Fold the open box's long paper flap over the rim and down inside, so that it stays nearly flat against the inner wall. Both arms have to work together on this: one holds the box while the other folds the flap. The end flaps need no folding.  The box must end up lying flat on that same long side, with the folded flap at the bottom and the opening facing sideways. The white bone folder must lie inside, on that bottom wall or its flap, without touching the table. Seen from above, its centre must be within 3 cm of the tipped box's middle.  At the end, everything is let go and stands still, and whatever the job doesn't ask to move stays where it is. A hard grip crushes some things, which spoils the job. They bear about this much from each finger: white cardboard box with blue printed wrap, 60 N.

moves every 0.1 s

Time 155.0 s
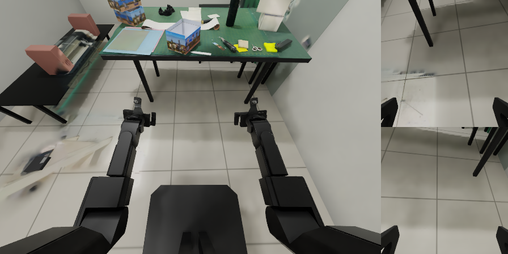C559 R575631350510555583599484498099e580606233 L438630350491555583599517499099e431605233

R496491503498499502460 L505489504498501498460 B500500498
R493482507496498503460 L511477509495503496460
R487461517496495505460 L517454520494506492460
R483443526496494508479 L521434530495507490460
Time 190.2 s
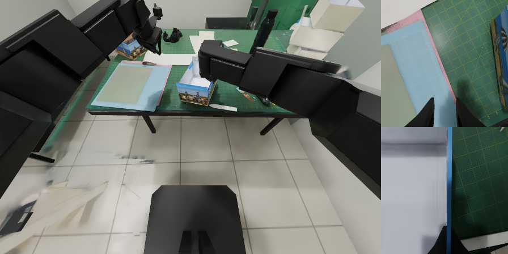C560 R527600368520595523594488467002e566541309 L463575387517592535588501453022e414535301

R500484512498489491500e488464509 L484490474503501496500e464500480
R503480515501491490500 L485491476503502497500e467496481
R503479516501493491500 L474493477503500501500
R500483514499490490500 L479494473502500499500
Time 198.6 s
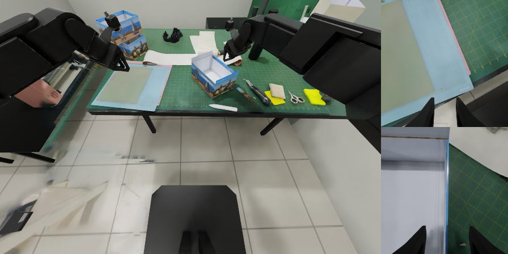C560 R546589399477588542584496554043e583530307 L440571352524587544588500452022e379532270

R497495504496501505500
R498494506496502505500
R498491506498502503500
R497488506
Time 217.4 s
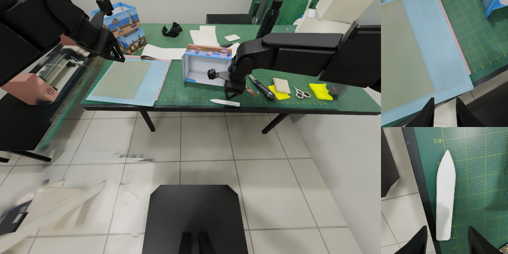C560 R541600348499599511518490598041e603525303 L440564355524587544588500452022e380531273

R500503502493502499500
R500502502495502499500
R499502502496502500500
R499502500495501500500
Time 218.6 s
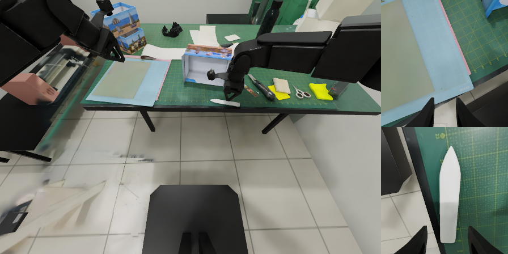C560 R542602348500600500521500598041e599523305 L440564355524587544588500452022e380531273

R498498500
R499498500
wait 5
R500502500
R500505500
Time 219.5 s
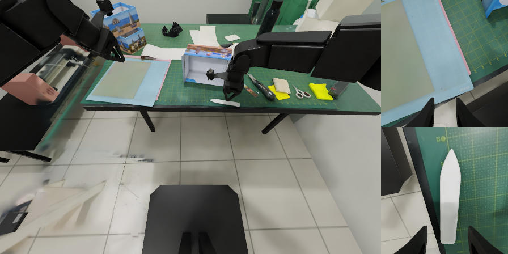C560 R541602348500600500520500598041e599523305 L440564355524587544588500452022e380531273

R501508501
R501509500499501500500
R502511500
R502512499
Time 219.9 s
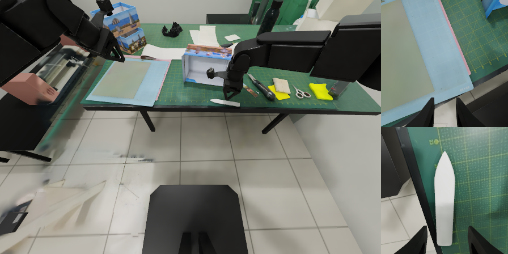C560 R541602350499600501522499598041e598523306 L440564355524587544588500452022e380531273

R502515498498501499500e494502503
R502516496e494503503
R503515496
R502512499
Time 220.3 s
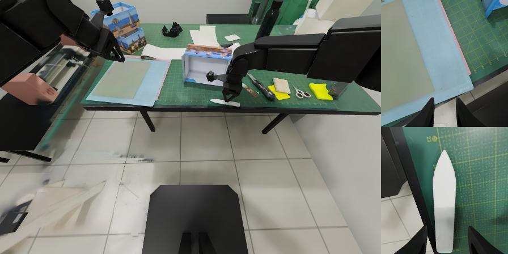C560 R542606350499600500522500597041e597524306 L440564355524587544588500452022e380531273

R501513498498501500500
R501514497
R501515495
R501515495
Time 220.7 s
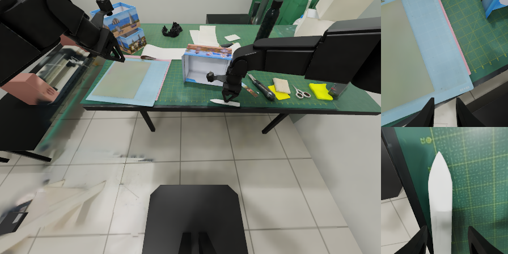C560 R542607351498600500523501597041e596525307 L440564355524587544588500452022e380531273

R501514496
R501514495
R501513495
R501513495
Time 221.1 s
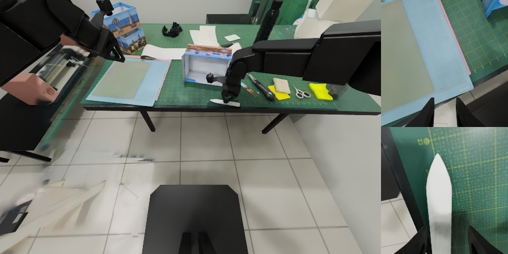C560 R542609351498600500523501597041e595526307 L440564355524587544588500452022e380531273

R502513495
R502514494
R502514494
R502514494
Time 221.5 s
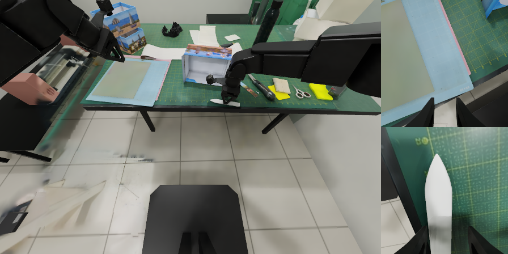C560 R542611351498600500523501597041e595527307 L440564355524587544588500452022e380531273

R501513495
R501513495
R501514494
R502514494
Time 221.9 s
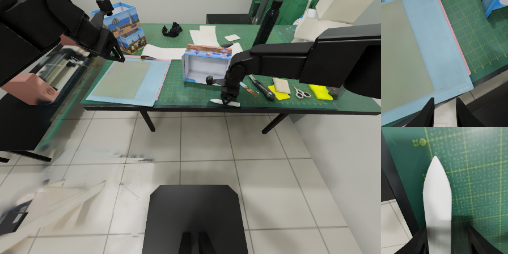C560 R541612351498600500523501597041e595527307 L440564355524587544588500452022e380531273

R502514494
R502512495
R500500500500500500500
hold
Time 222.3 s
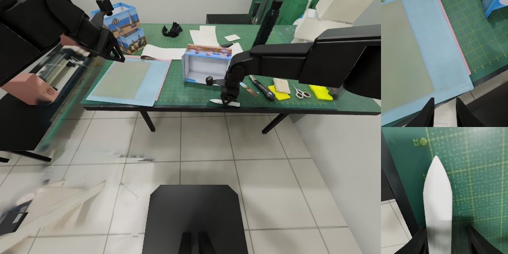C560 R541612351498600500523501597041e594528307 L440564355524587544588500452022e380531273

hold
R501504498
R501504498499500500494
R501502499500500500494
R501501499500500500488
R501502498500500499488
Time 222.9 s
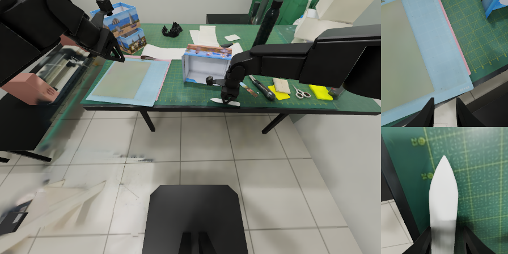C560 R542612351498600500523500597028e594528307 L440564355524587544588500452022e380531273

R501501498499500500488
R499501498499499500488
R500501499500500500488
R500501499500501500488
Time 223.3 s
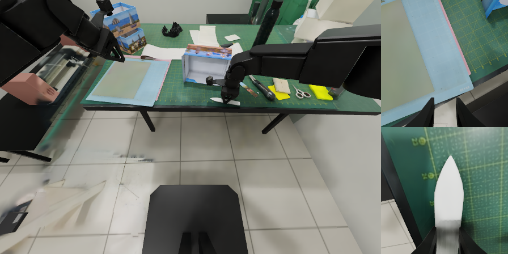C560 R542612351498600500523500597021e594528307 L440564355524587544588500452022e380531273

R500501498500500500494
R500501498499500500494
R501501499499500500494
R500501499500500500504
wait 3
R500495499
R500491500
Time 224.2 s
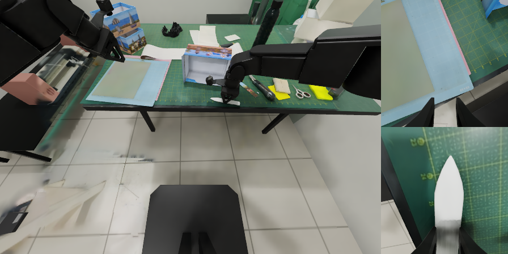C560 R542612351498600500523500597021e595528307 L440564355524587544588500452022e380531273

R497482501502500500500
R495474503504499500500
R490474508511498499500
R486474516517499497500
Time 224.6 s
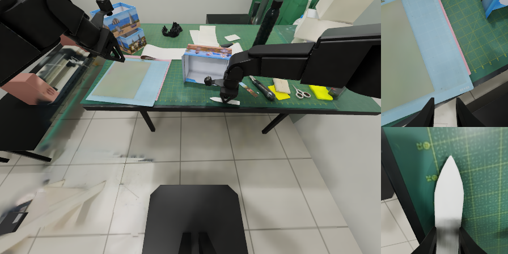C560 R540610351503600507524492597021e595527307 L440564355524587544588500452022e380531273

R480476516519498497500
R476479514520497497500
R472480513520497497500
R470482511520496497500
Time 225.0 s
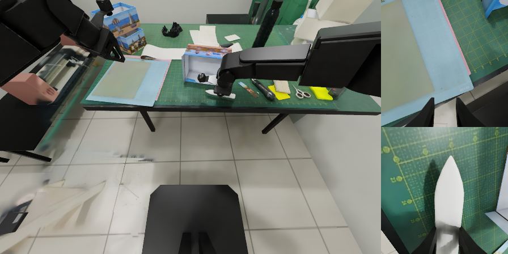C560 R534605358508593535523464590021e593527308 L440564355524587544588500452022e380531273

R473487513519496496500e484506506
R477492514518497496500e483509506
R477498515517499497500
R478498514515498496500
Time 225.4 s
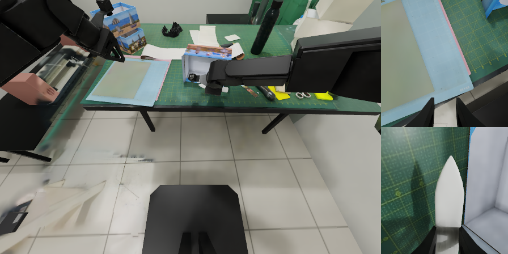C560 R526603365512580559519440578021e587530310 L440564355524587544588500452022e380531273

R484497511510498497500
R492498512509500497500
R496497514510501497500
R493498511508500498500
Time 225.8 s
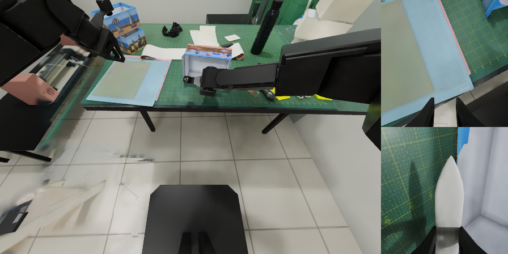C560 R522604368514571569516430570021e581533312 L440564355524587544588500452022e380531273

R492497509506499498500
R495496510506500498500
R498495509505501499500
R497496507504500499500
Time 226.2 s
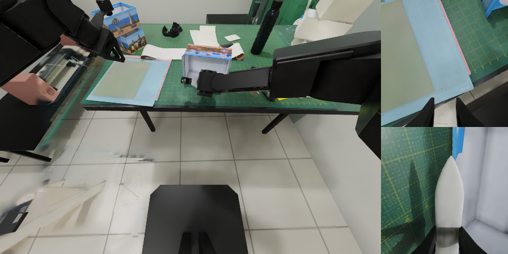C560 R520604370515567573515426565021e578534312 L440564355524587544588500452022e380531273

R496496508506500498500
R495495509506500498500
R495497506503500499500
R498495505
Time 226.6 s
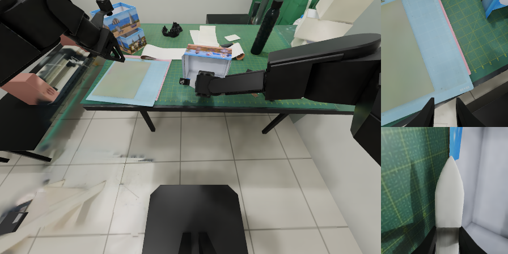C560 R519604372515563576513423562021e576536313 L440564355524587544588500452022e380531273

R500494505
R500494504
R499494504
R500494504
R499494503
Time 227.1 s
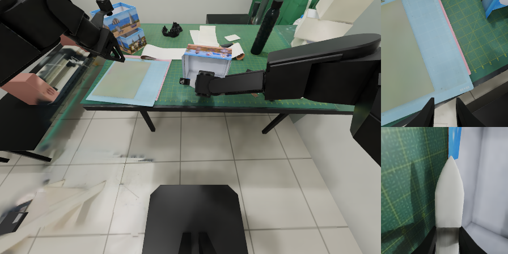C560 R519604372516563576514422562021e575536313 L440564355524587544588500452022e380531273

R500494503
R500495502
R500497502
R500497502
R500497501
R499497501
R499497501
R500497501
R500497501
R500497501
R500498500
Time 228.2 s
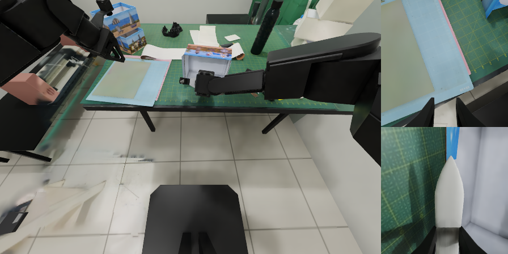C560 R519604372516563576513422561021e575535313 L440564355524587544588500452022e380531273

hold
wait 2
R502500506
R503501513
R508502525
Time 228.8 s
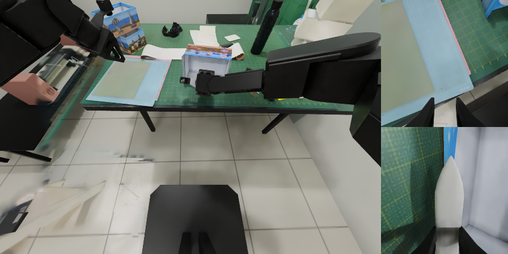C560 R519605375515563577512422561021e575535313 L440564355524587544588500452022e380531273

R509501531
R509499524
R508499521
R505501518
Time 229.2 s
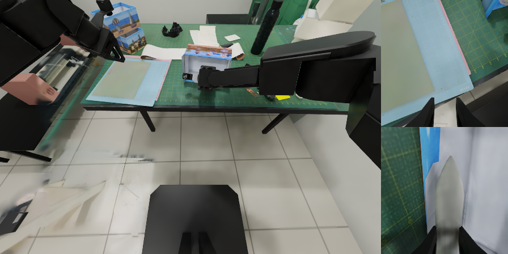C560 R522606384516562577512422561021e572535313 L440564355524587544588500452022e380531273

R505501518
R505501515
R504500511
R503501508
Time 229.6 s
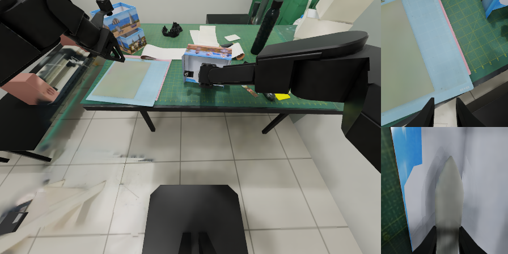C560 R523606389516562577512421561021e570535314 L440564355524587544588500452022e380531273

R502503507
R502504507
R502505506
R501506502
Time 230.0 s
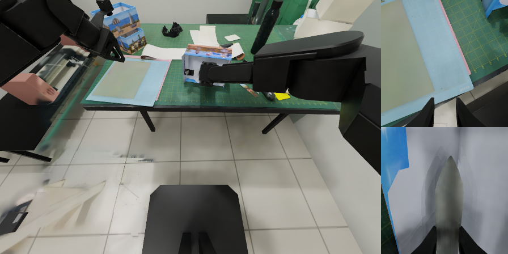C560 R524606392516561577512421560021e568535314 L440564355524587544588500452022e380531273

R501508500
R500509499
R500508499
R500507497
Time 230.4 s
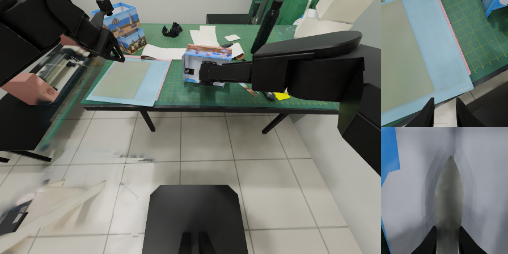C560 R524606393517561578512420559021e568535314 L440564355524587544588500452022e380531273

R500507497
R500507496
R499507496
R500507496
R500508496
R500506497
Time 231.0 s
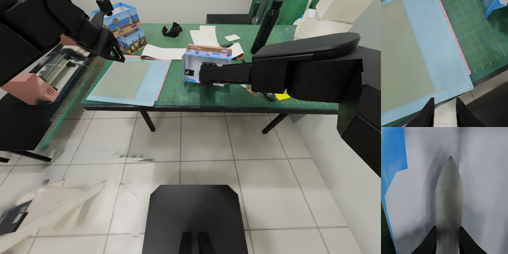C560 R524608392517562577513421560021e568536314 L440564355524587544588500452022e380531273

R500502499
hold
hold
hold
R499498500501499500514
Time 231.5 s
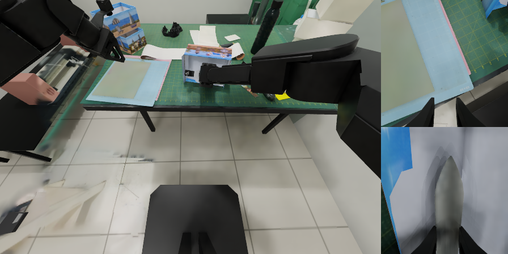C560 R524608392517562577513421560023e567536314 L440564355524587544588500452022e380531273

R500498501501499499514
R500498500500500499511
R500496500
R498495499
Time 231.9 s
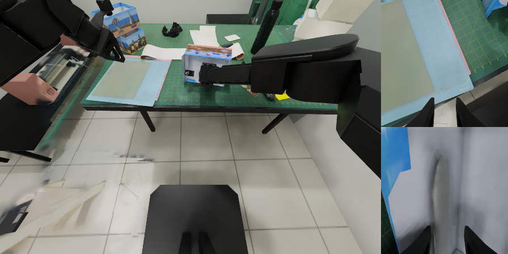C560 R524608392517562577513421560034e568536314 L440564355524587544588500452022e380531273

R498494496
R496491486
R494489476
R494486470
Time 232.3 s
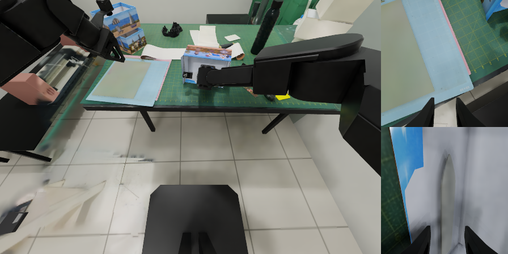C560 R522607385518563576513422561034e570536314 L440564355524587544588500452022e380531273

R495482468
R498472465
R500465462501497501500
R502460459501497501500e532483494
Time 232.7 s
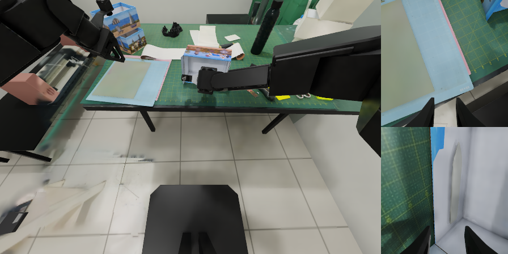C560 R522599371519563576512422562034e578532313 L440564355524587544588500452022e380531273

R503460458e530483493
R499467464501498502500
R499472473502497501500
R500481487
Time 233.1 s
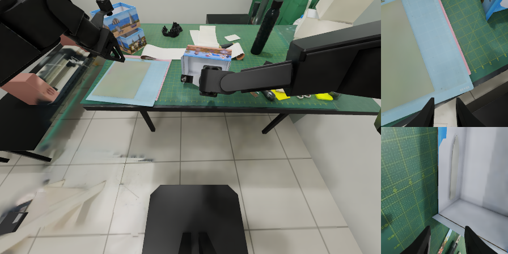C560 R522590358517563576511422562034e585529311 L440564355524587544588500452022e380531273

R503488497
R504491502
R504491503
R504491503
R504491503
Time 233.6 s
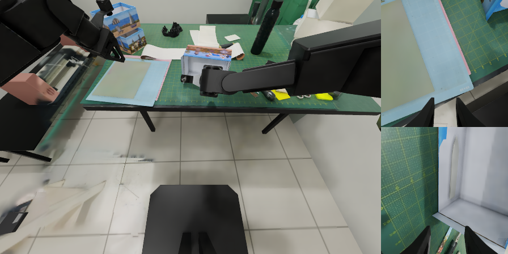C560 R522589358516563576511422562034e585528311 L440564355524587544588500452022e380531273

R503493502
R501496500
R500499500
R501499500
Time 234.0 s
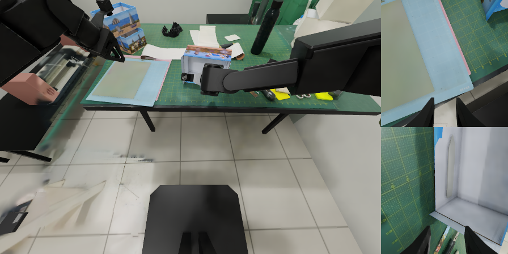C560 R522588358516562577512422561034e586527311 L440564355524587544588500452022e380531273

hold
hold
hold
hold
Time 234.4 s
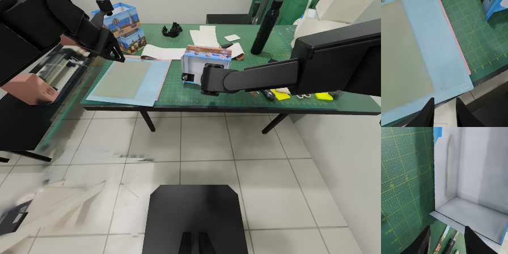C560 R523588358517562577512422561034e586527311 L440564355524587544588500452022e380531273

hold
hold
hold
hold
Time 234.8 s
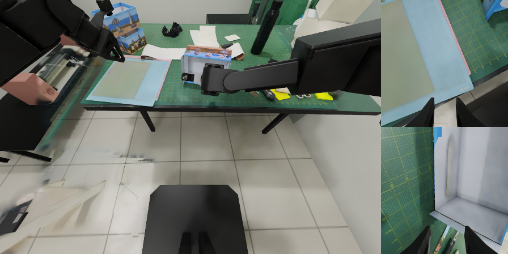C560 R523588358517562577512422561034e586527311 L440564355524587544588500452022e380531273

hold
hold
hold
hold
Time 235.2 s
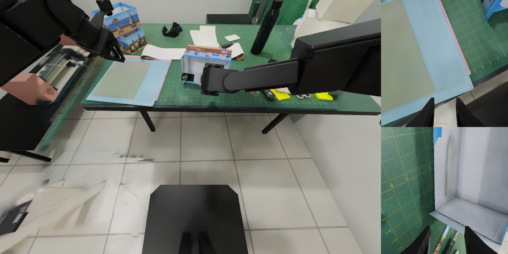C560 R523588358517562577512422561034e586527311 L440564355524587544588500452022e380531273

hold
hold
hold
hold
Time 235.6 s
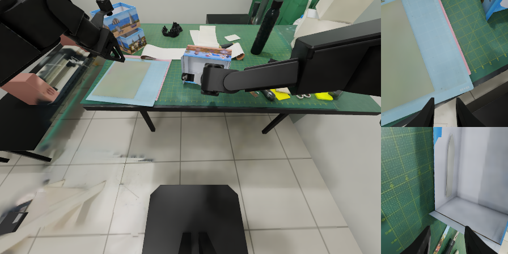C560 R523588358517562577512422561034e586527311 L440564355524587544588500452022e380531273

done
